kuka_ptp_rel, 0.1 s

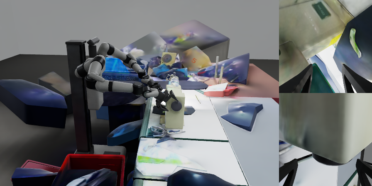R joints -30 72 -19 -93 -6 -12 -39, 592 -378 191, 73 27 -64, 66 2 76, 89. L joints -54 38 -69 -110 -44 11 -28, 506 -65 137, 59 -57 -57, -20 58 -79, 44. Camera 548 -1809 788, -11 93 -34, 99 11 0

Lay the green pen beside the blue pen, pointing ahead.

R: PTP_REL {A1 -4.18, A2 -5.60, A3 0.12, A4 5.98, A5 -2.10, A6 0.01, A7 -9.05}
R: GRIP(90.0)
L: PTP_REL {A1 -1.47, A2 -2.61, A3 -1.54, A4 1.76, A5 -1.75, A6 1.35, A7 -4.43}
L: GRIP(43.8)
